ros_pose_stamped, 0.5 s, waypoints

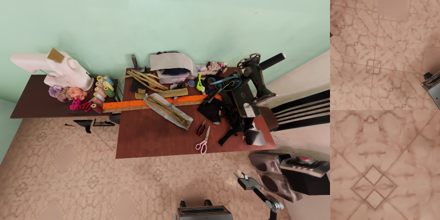R 584 -424 -435, 48 -1 -87, 0 -100 1, 82. L 560 330 167, 31 -22 -92, -56 -83 1, 82. Base. Head 0 19. Camera 886 434 715, 36 -5 -93, -2 -100 5
right_pose: {position: {x: 0.5841, y: -0.4237, z: -0.4347}, orientation: {x: 0.968, y: 0.001, z: 0.250, w: 0.005}}
right_gripper: {position: 0.0820}
left_pose: {position: {x: 0.5603, y: 0.3298, z: 0.1671}, orientation: {x: 0.938, y: -0.287, z: 0.186, w: 0.061}}
left_gripper: {position: 0.0819}
base: {forward: 0.0000, left: 0.0000, turn_left: 0.000}
head: {pan: 0.000, tilt: 0.331}

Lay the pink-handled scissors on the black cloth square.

right_pose: {position: {x: 0.5844, y: -0.4238, z: -0.4346}, orientation: {x: 0.967, y: 0.004, z: 0.254, w: 0.007}}
left_pose: {position: {x: 0.5604, y: 0.3297, z: 0.1672}, orientation: {x: 0.937, y: -0.287, z: 0.187, w: 0.062}}
base: {forward: 0.0244, left: -0.0072, turn_left: -0.015}
